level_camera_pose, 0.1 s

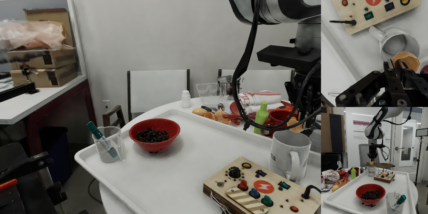R 314 251 449, -1 100 -3, -26 3 96, 6. Camera 403, -3 39 92, 100 6 0
R578563362499600497474503596006

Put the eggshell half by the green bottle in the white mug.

R578562363499600500473500596000
